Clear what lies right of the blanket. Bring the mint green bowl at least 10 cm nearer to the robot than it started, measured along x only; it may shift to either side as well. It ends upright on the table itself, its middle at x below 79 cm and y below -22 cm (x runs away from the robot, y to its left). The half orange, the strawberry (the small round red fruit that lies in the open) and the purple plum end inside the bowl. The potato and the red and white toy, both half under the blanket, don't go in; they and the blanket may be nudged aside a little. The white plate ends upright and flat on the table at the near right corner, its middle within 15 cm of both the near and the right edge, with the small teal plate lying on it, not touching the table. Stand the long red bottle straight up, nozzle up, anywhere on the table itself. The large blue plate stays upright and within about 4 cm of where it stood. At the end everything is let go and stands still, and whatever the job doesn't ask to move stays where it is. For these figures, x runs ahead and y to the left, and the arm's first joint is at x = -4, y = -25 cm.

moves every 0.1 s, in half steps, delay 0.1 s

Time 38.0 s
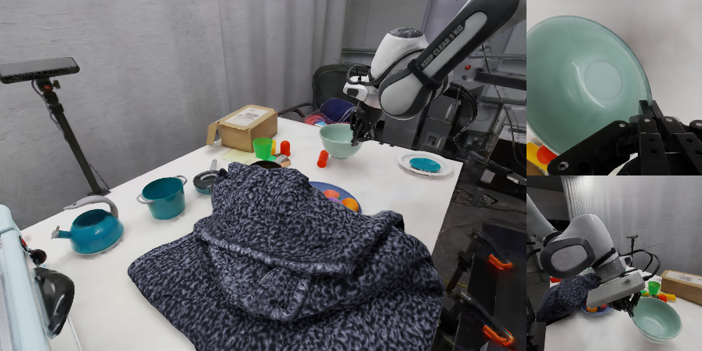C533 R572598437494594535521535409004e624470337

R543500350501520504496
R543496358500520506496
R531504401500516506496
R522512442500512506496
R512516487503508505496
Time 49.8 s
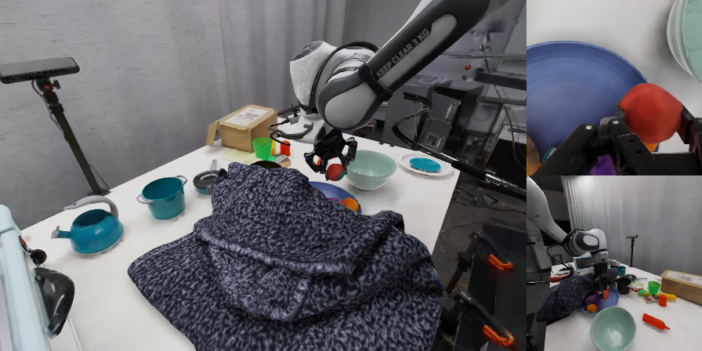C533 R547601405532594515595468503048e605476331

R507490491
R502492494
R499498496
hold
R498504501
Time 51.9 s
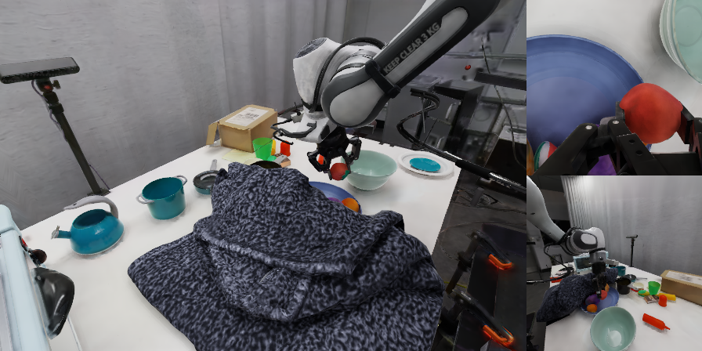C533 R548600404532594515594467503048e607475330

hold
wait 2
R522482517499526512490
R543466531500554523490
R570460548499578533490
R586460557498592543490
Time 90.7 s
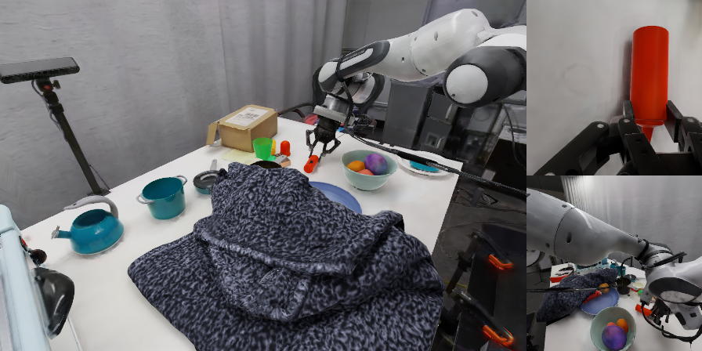C533 R542622465463588469410475536033e609527379

R510490501
R520474501
R541462503
R559448504
R568424510
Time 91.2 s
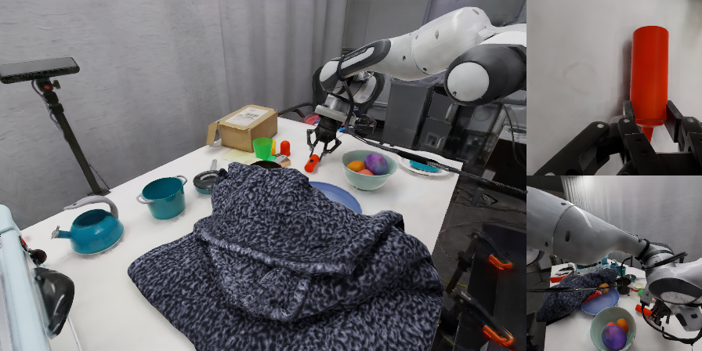C533 R543621465462587469410474535033e609525379

R569404515
R559398512
R550400507
R538428498497498495490
R527456493495498495490
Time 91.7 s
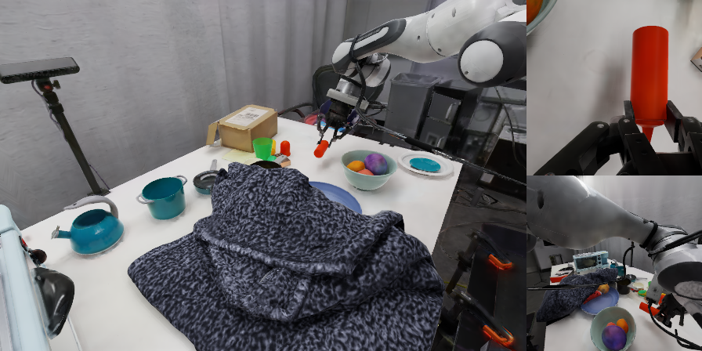C533 R552608470460587471412471537033e613518379

R522478487496496493490
R520488487496496493490
R520488489496496493490
R517486490496496493490
R517484492498498493490
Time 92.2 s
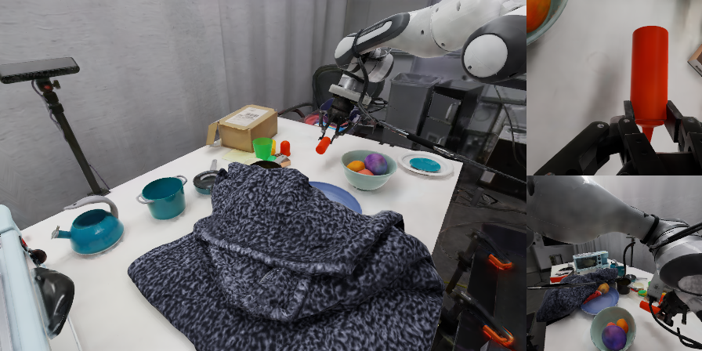C533 R553606469460587470411472536033e614516378

R511484497
R506490500
R502496499
hold
R498506499
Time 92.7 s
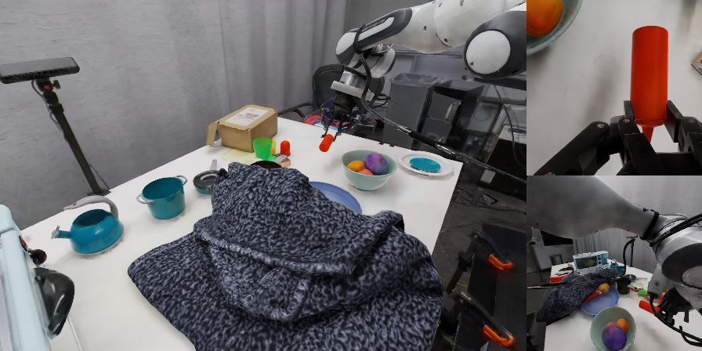C533 R555603469462588469410474535033e614514378

R498506499
R498504499
R498504501
hold
hold
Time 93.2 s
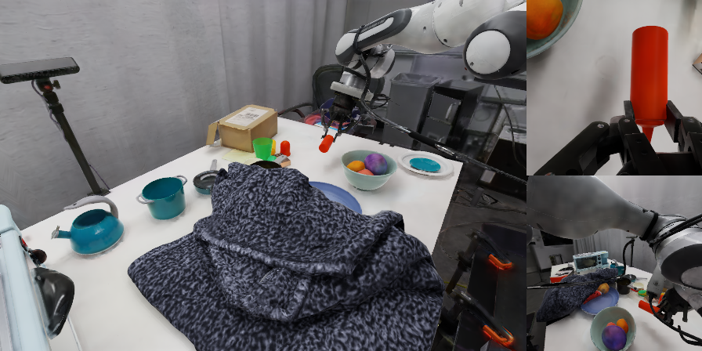C533 R555604468463587469410475536033e614514377

R499502504
R499502504
R497488518524480511490
R494472529546462521490
R492458537565446528490
R492444531572440532490
R489442524575436535490
R488446520575434537490
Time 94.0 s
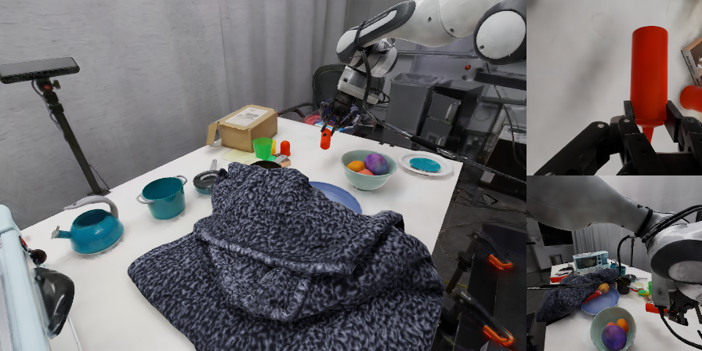C533 R554600477459590488409459502033e615507374

R491460516574434539490
R495472517576436540490
R500484516565446535490
R503490513556456530490
R501490513547462525490
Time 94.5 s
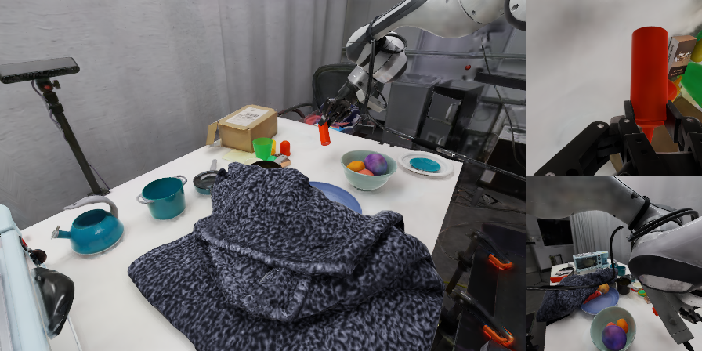C533 R552595481442581506429453449033e620498371

R496486513546466523490
R495486517546468523490
R495488519546470523490
R496490522545470525490
R499494527543470524490
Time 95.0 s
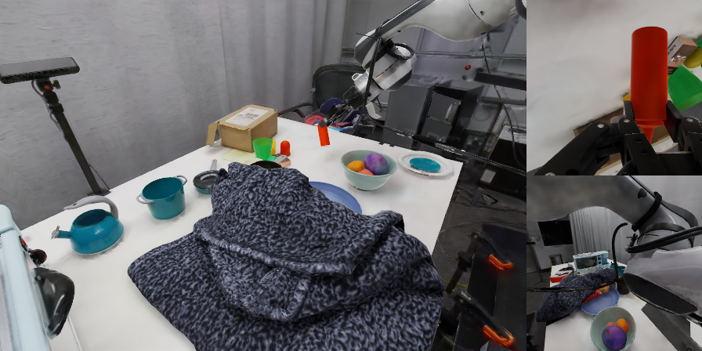C533 R551596482431571511449462423033e625498373

R499502535557462528490
R495506540568452533490
R492510543574444539490
R493508550577442544490
R495518555558460537490
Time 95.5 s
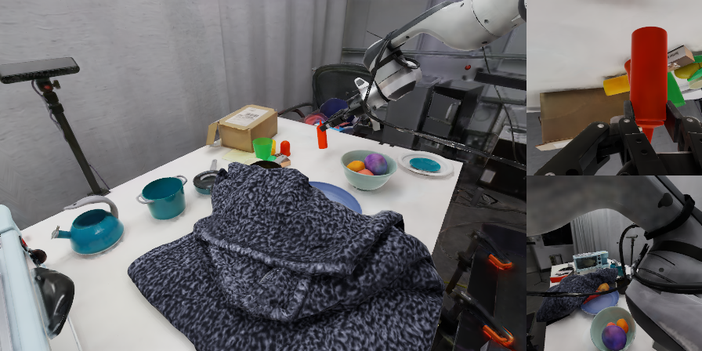C533 R550599482417555508484490402033e632504378

R497530557538480527490
R494528550521494520490
R488520542514498516490
R487510538510500515490
R494506538511502513490
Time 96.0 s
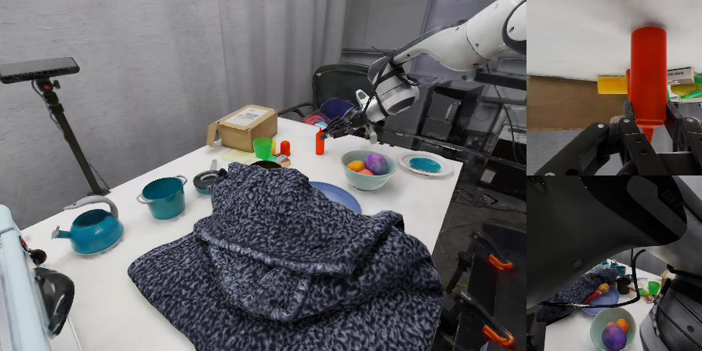C533 R550607485413548505495502400033e635514384

R499506533509502511490
R502506532508504510490
R504506530508504510490
R505506528508504508490
R507506529508504508490
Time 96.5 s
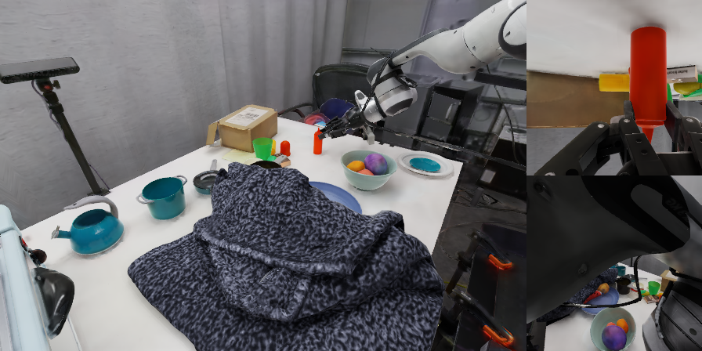C533 R549607486412547505495503400033e635516385

R507506529506504508490
R508506525506504508490
R507504519505502505490
R505504512
R503504505
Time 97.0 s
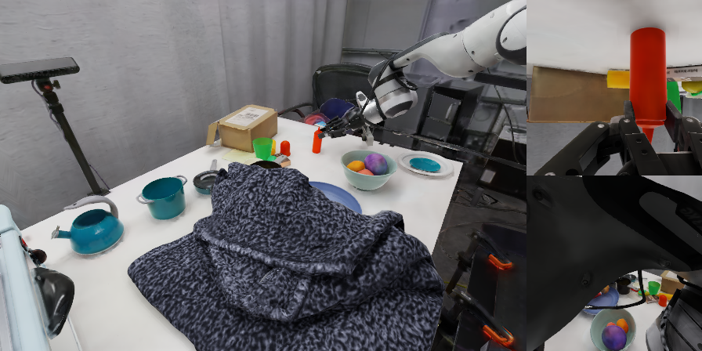C533 R550607489410543508494505400032e636518386

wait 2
R499502496
R499502496
R499502496
R499502496
R499502496
R499502496
R499502496
R499502496499500498514
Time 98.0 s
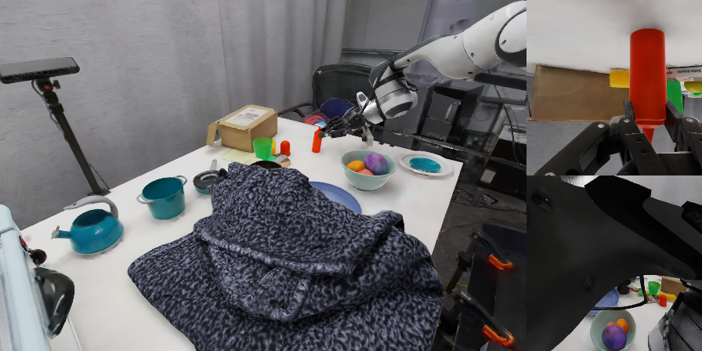C533 R550608490410542508493506400032e636519386

R499502496
R499504496
R501500498499500498495
R502492501501500498487
R503488503501500498490
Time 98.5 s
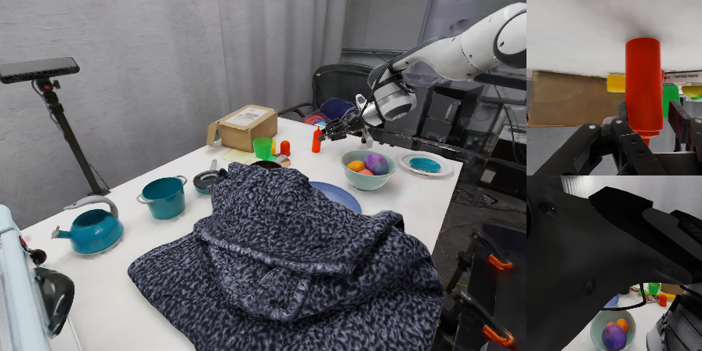C533 R549610489410543508494505400034e636520386

R503488503500500500524
R503488503500500500524
R503490503500500500521
R504492501500500500512
R523482498
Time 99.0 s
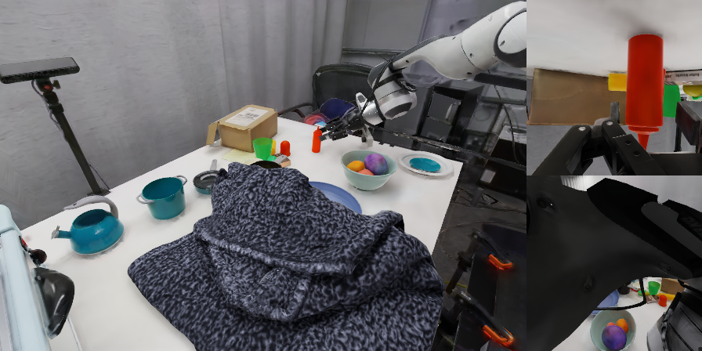C533 R550609490410543508494506400057e636519386

R543470495
R559450489
R569432484
R563406476
R552386471495496503500
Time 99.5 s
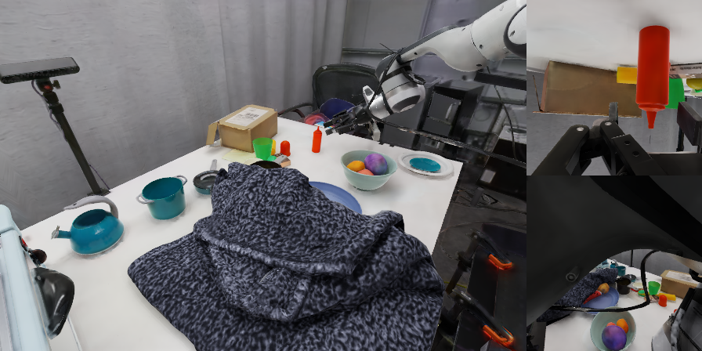C533 R557602492411544511492508401059e639514384

R538390469493496502500
R526402468493496502500
R515440469494496500500
R508472469494496500500
R504496472493496502500
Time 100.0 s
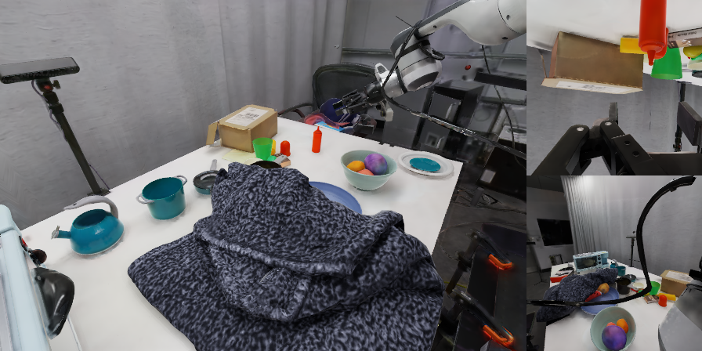C533 R563584491411544511492508401059e643503380

R501504475495498503500
R501504480495498505500
R500500484495498505500
R501496488
R500492494
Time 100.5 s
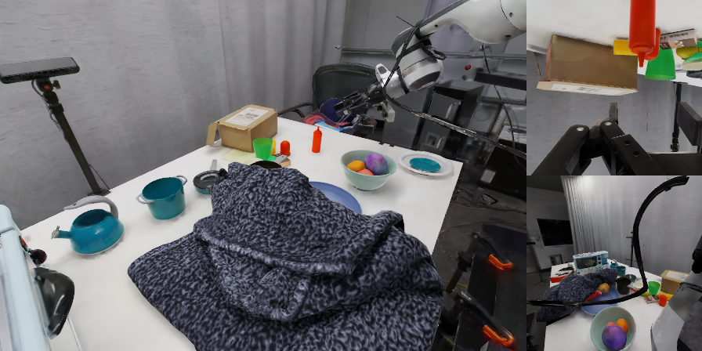C533 R564585489411544508494506400059e643501379

R499492498
R496494499
R496496501
R496498501
R497498503
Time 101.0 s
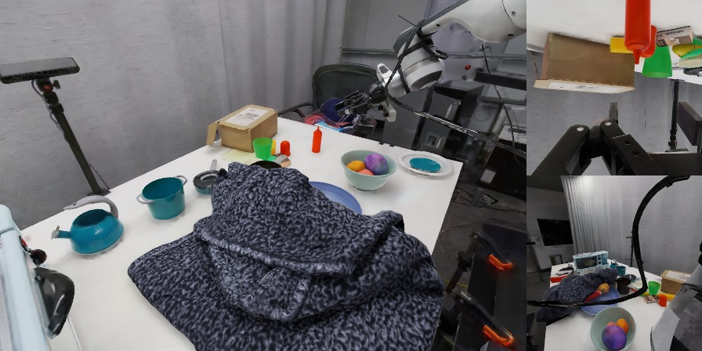C533 R564584488410544508494505400059e643501379

R499500504
R499500504
R499500504
hold
hold
hold
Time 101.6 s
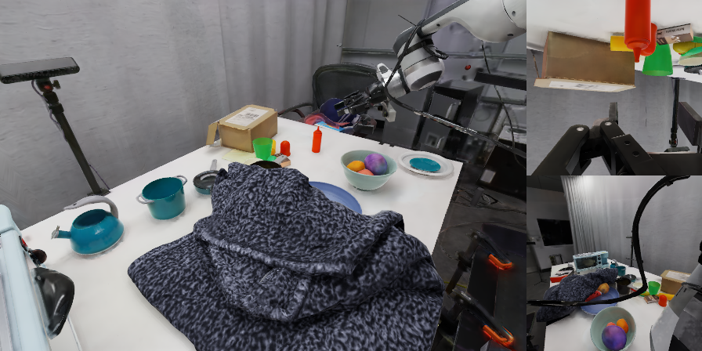C533 R564583488410543508494505400059e643501379

hold
hold
hold
hold
hold
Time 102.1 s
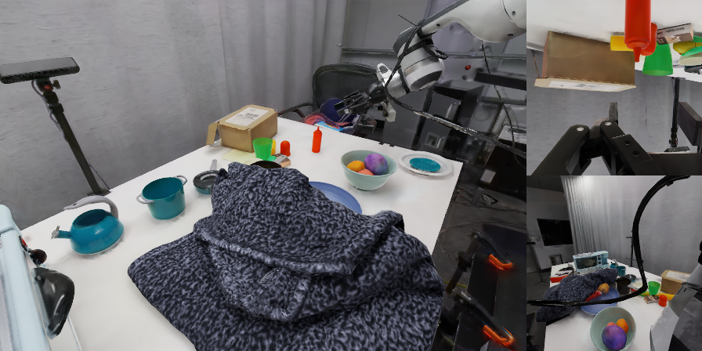C533 R564583488410543508493505400059e643501379

hold
hold
hold
hold
hold
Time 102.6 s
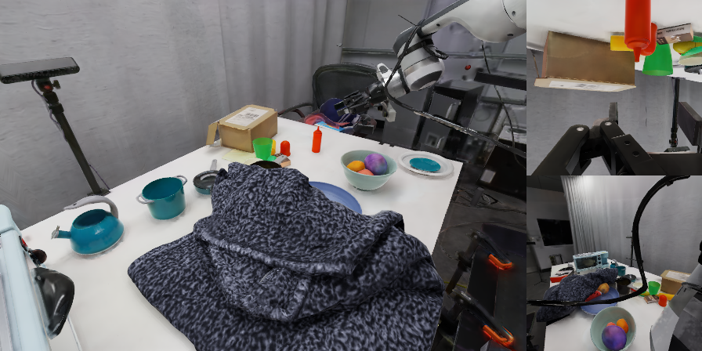C533 R564583488410543508493505400059e643501379

done
